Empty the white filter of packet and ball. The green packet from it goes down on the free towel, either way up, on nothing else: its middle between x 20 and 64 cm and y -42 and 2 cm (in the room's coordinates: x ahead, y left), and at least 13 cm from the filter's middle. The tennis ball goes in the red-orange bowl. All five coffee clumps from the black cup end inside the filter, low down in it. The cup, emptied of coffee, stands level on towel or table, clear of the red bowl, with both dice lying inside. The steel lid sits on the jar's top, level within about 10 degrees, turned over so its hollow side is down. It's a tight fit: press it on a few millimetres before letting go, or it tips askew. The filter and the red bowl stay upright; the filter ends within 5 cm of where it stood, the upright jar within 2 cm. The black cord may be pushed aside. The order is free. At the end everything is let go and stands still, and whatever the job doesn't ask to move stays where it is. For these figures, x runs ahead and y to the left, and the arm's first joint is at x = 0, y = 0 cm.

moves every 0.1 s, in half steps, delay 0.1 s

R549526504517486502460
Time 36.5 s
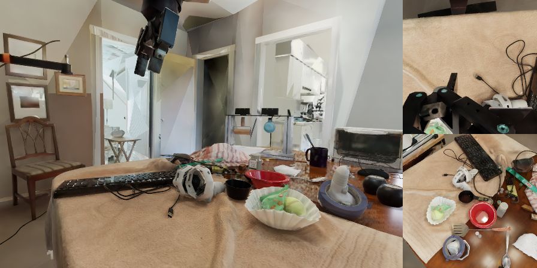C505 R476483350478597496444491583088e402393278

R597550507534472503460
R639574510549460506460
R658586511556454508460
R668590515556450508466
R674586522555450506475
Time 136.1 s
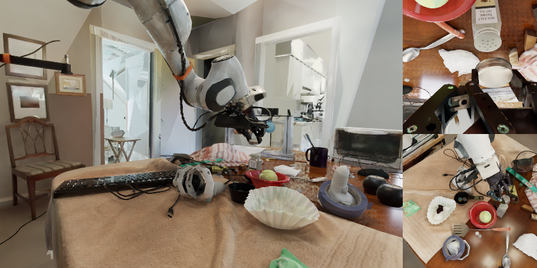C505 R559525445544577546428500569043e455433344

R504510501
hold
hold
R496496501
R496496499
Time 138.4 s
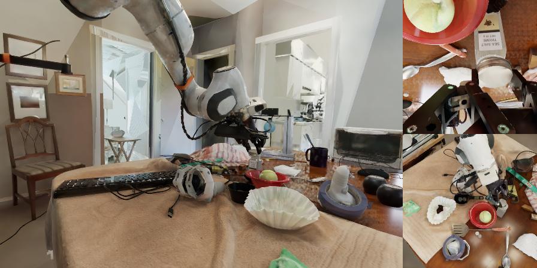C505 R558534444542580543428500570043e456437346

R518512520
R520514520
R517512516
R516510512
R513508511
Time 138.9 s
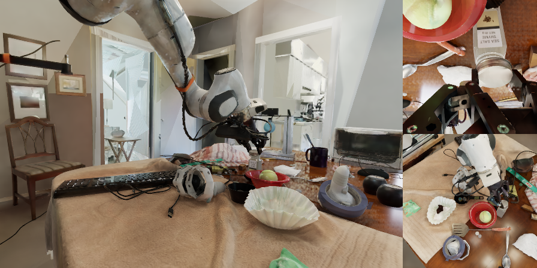C505 R559535446542579544428500570043e457440347

R513506509
R512504507
R510504508
R510506506
R507506504
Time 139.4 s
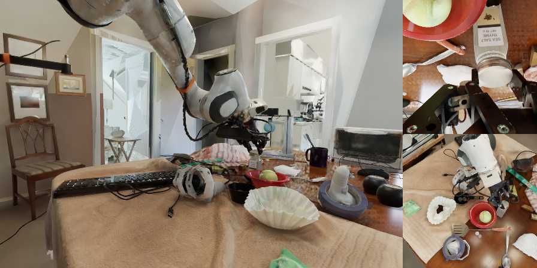C505 R560536447543579544428500570043e457441347

R505504503
hold
hold
hold
hold
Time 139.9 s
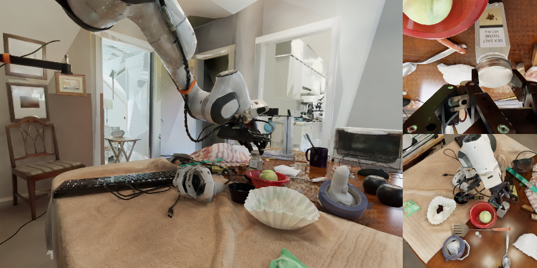C505 R561536447543579544428500570043e458442348

hold
R495506497
R495510495
R492514494497498505490
R492518492493498506490
R490520492489498511490
R489522490487500514490
R491524490485500514490
R491524490483500515490
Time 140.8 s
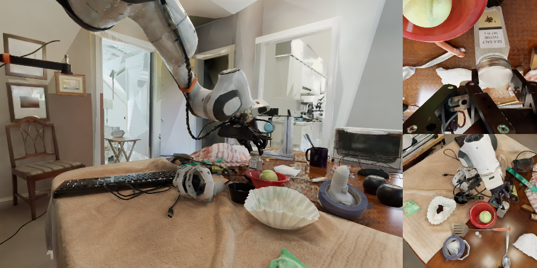C505 R560536447539582541428499569043e458442347

R494526491483500513490
R494526491483500513490
R494528493483500513490
R494528493481502513490
R494528493484502510490
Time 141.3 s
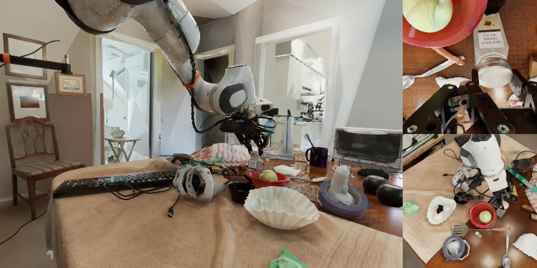C505 R560537446531589534428498569043e459444348

R495528495489500505490
R495528495492500502490
R495528495494500502490
R495528495494500502490
R495528495
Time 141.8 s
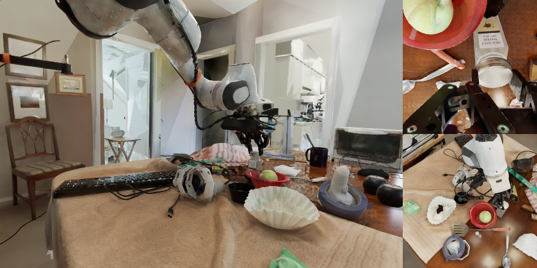C505 R560537446529590532428498569043e459445348

R495528495
R495526495
R495526495
R495526495
R495526495
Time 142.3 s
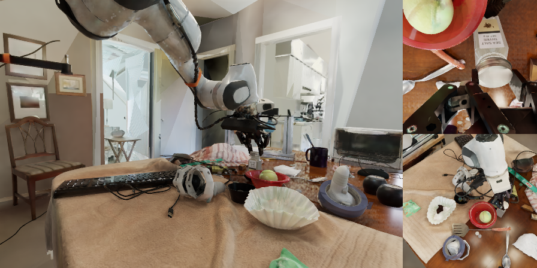C505 R560537446529590532428499569043e459445348

R494526493
R494526493
R495520495
R497512495
R497506497
R499500498
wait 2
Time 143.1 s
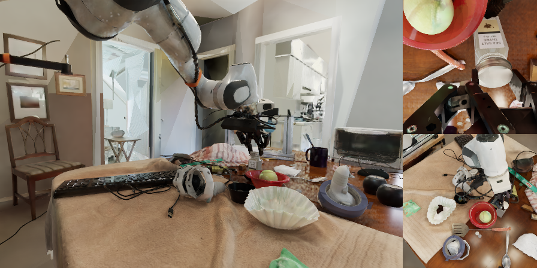C505 R560537446528591531428499569043e459446348

R499500498498500499519
R499500498498500499519
R499500498498500499519
R500496500499500498513
R501490504
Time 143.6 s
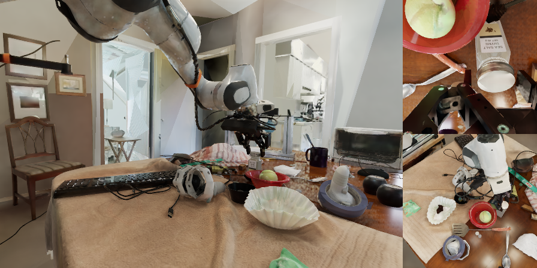C505 R560539445528591530428500569062e459446349

R501486504
R501486504
R501490502
R498494501
R498496499
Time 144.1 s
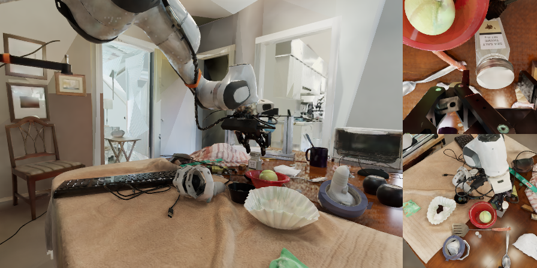C505 R560537446529591530428500569062e459446349

R498496499
R498496499
R492472492
R486448485
R471424470
R457408456
R438400438
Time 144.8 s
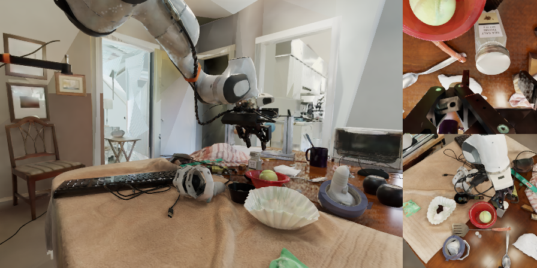C505 R559526445530590532428500569062e456438346

R426398425
R435430435
R449462447
R464492464
R477510477
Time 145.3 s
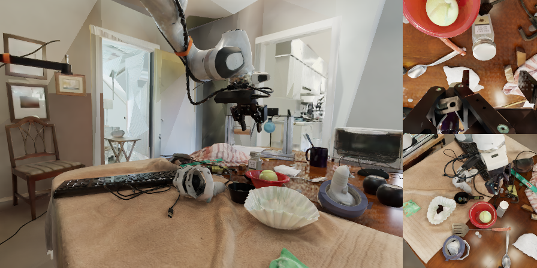C505 R552514437529591531428499570062e450425341

R488512485
R492510492
R494502493
R497496497
R498494499
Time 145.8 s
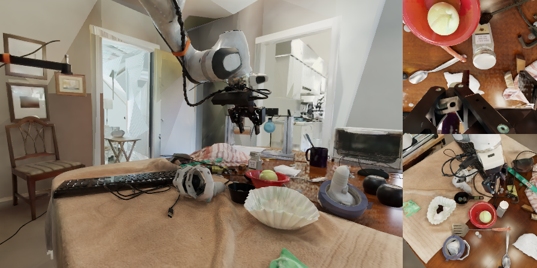C505 R550516436529591530428500570062e449423340

R500494500
hold
hold
hold
hold
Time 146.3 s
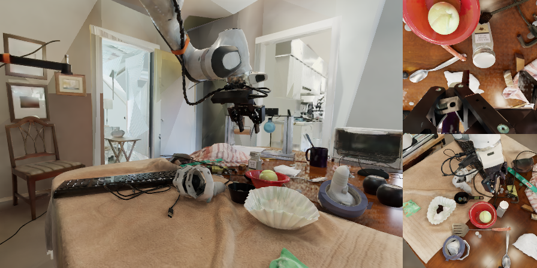C505 R550515436529591530428500570062e449422340

hold
hold
hold
hold
hold
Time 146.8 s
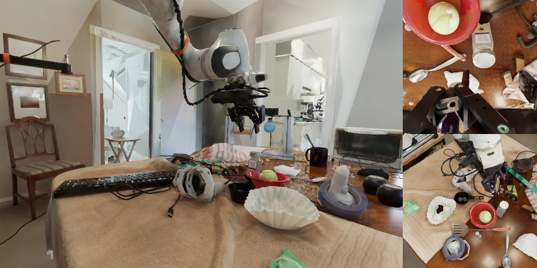C505 R550515436529591530428500569062e449422340

hold
hold
hold
hold
hold
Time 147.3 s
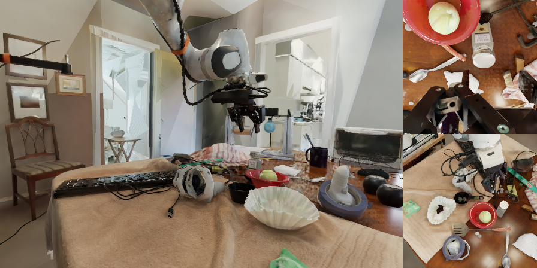C505 R550515436529591530428500569062e449422340

done
